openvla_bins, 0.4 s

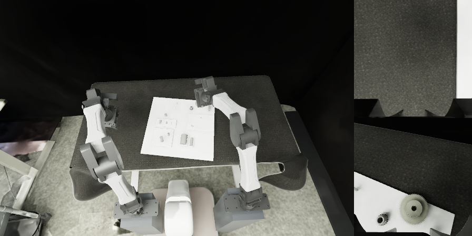R 152 -82 1168, -15 -11 98, 96 -24 12, 53. L -320 50 1003, 6 20 98, 100 6 -7, 33. Camera 996, -3 -55 -84

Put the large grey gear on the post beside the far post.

128 128 131 128 128 128 186 128 128 128 128 128 128 115
